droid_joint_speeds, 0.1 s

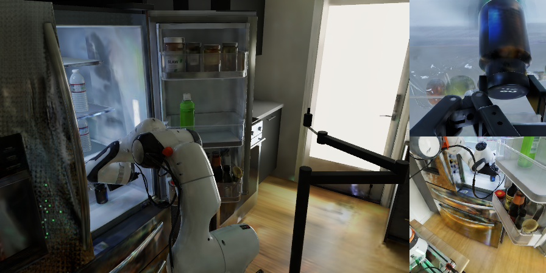R joints -19 34 15 -100 17 174 -32, 811 -87 99, 67 7 -74, -9 100 0, 42. Camera -406 456 789, 65 -68 -34, -72 -69 0

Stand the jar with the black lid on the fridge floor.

[0.01, -0.01, -0.02, 0.00, -0.07, 0.00, 0.07, 0.31]
